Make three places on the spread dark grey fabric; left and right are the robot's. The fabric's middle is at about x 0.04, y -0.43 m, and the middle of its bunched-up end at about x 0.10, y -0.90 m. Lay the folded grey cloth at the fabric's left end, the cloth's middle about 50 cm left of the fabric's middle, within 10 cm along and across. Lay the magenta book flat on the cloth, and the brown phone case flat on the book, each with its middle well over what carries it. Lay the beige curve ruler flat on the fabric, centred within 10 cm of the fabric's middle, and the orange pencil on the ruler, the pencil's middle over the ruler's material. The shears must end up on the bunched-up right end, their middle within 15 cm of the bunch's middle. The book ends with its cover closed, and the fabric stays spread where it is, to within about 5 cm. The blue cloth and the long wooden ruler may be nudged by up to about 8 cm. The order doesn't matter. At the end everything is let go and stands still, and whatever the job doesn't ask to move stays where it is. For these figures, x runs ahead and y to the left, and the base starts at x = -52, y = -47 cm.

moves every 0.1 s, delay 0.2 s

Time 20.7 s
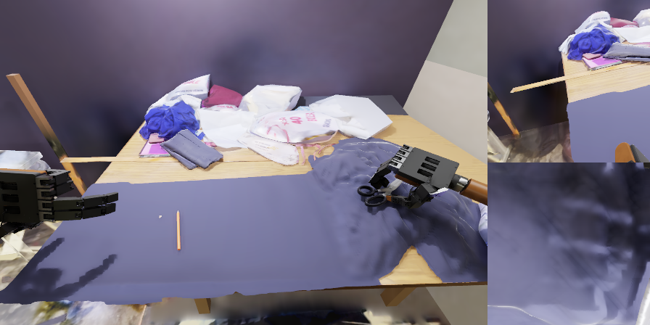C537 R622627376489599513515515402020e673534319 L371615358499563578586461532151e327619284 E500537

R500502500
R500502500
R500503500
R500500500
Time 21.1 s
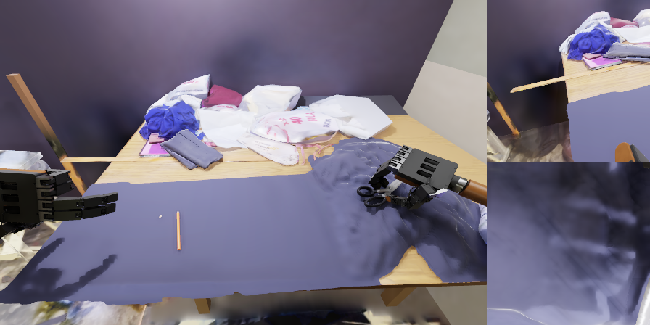C537 R622628376489599513515515402020e673535320 L371615358499563578586461532151e327619284 E500537

R500500500
hold
hold
R500499500500500500522
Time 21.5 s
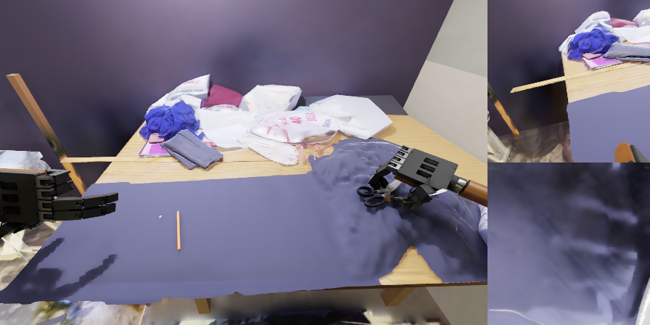C537 R622628377489598513515515402021e673535320 L371615358499563578586461532151e327619284 E500537

R500497500500500500522
R500492500500500500527
R500488500500500500519
R500474501500500500526
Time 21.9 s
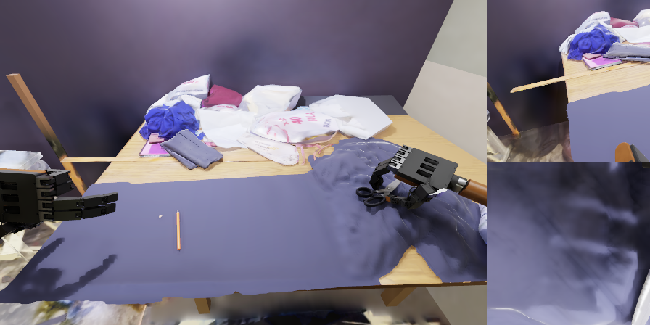C537 R622627377489599513515515402048e674533319 L371615358499563578586461532151e327619284 E500537

R500461501500500500519
R500453502502500501540
R500451502502501501540
R500470502501501501527
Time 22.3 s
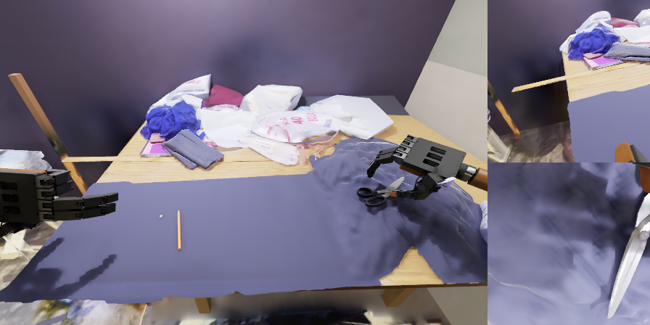C537 R622616376489599512515513402093e681526307 L371615358499563578586461532151e327619284 E500537

R500488503502500501511
hold
hold
hold
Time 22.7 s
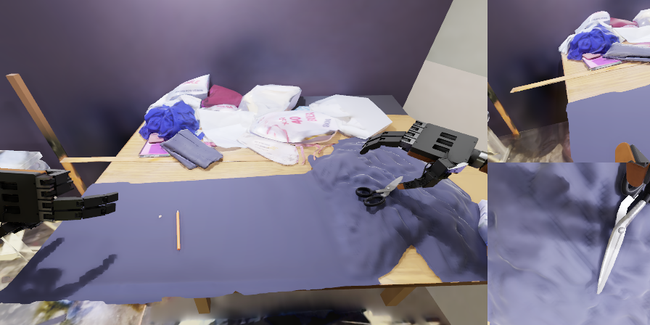C537 R622606377488598513515515402131e689524294 L371615358499563578586461532151e327619284 E500537

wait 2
B505501501
B510502501
B514503501
B518503501
B520504501
B521504501
